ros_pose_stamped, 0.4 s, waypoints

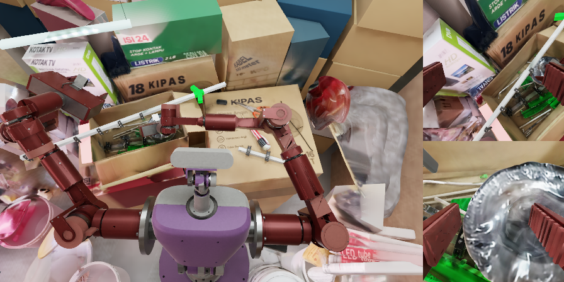R 469 254 100, 54 40 -74, 41 -89 -19, 63. L 380 376 453, 79 -1 -61, -33 -85 -40, 92. Camera -118 -23 1027, 48 0 -88, 3 -100 1
right_pose: {position: {x: 0.4693, y: 0.2536, z: 0.1000}, orientation: {x: -0.918, y: -0.168, z: -0.321, w: 0.161}}
right_gripper: {position: 0.0628}
left_pose: {position: {x: 0.3798, y: 0.3762, z: 0.4531}, orientation: {x: -0.864, y: 0.245, z: -0.424, w: 0.113}}
left_gripper: {position: 0.0920}

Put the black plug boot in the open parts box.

right_pose: {position: {x: 0.4197, y: 0.1734, z: 0.1867}, orientation: {x: -0.897, y: -0.237, z: -0.319, w: 0.195}}
right_gripper: {position: 0.0636}
left_pose: {position: {x: 0.3797, y: 0.3762, z: 0.4532}, orientation: {x: -0.865, y: 0.245, z: -0.424, w: 0.113}}
